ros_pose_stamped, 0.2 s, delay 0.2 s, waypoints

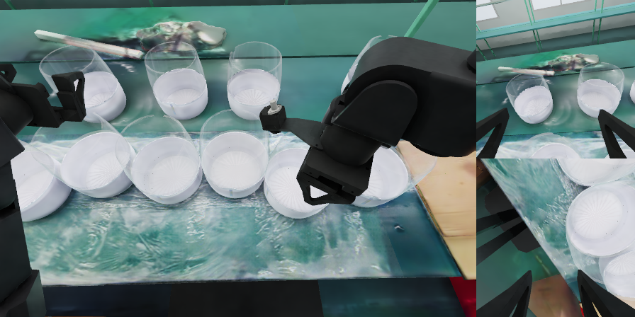R 341 -93 229, -14 7 -99, 86 -49 -16, 49. L 508 334 297, 97 5 -22, 2 -99 -16, 99. Base. Camera 219 23 523, 50 0 -87, -1 -100 -1
right_pose: {position: {x: 0.3414, y: -0.0931, z: 0.2289}, orientation: {x: -0.861, y: -0.502, z: 0.041, w: 0.067}}
right_gripper: {position: 0.0494}
left_pose: {position: {x: 0.5083, y: 0.3345, z: 0.2972}, orientation: {x: -0.781, y: 0.043, z: -0.619, w: 0.068}}
left_gripper: {position: 0.0991}
base: {forward: 0.0000, left: 0.0000, turn_left: 0.000}

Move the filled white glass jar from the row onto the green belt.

right_pose: {position: {x: 0.3420, y: -0.0930, z: 0.2289}, orientation: {x: -0.862, y: -0.501, z: 0.038, w: 0.068}}
right_gripper: {position: 0.0499}
left_pose: {position: {x: 0.5085, y: 0.3343, z: 0.2961}, orientation: {x: -0.786, y: 0.042, z: -0.613, w: 0.068}}
base: {forward: 0.0237, left: 0.0044, turn_left: 0.000}
